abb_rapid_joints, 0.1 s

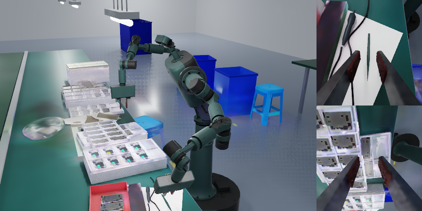R joints 39 104 150 67 114 -66 -26, 583 -42 183, 0 0 -100, -99 -16 0, 30. L joints 22 14 -48 -46 -113 96 115, 431 752 69, 10 -54 -84, -98 -18 0, 25. Base. Head 11 62. Camera 641 1836 871, -14 -93 -34, -99 15 0
T_ROB_R: MoveAbsJ [39.4,103.5,150.4,67.1,114.0,-65.7,-26.4], vmax, fine, tool0;
T_ROB_R: g_MoveTo 30.2;
T_ROB_L: MoveAbsJ [21.8,13.8,-48.3,-45.5,-113.2,96.0,115.2], vmax, fine, tool0;
T_ROB_L: g_MoveTo 25.4;
Set_base [0.0,0.0,0.0];
Set_head [11.0,62.0];

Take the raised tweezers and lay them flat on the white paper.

T_ROB_R: g_MoveTo 29.8;
T_ROB_L: MoveAbsJ [21.3,13.3,-48.4,-46.0,-113.2,96.5,114.7], vmax, fine, tool0;
Set_head [11.1,62.0];
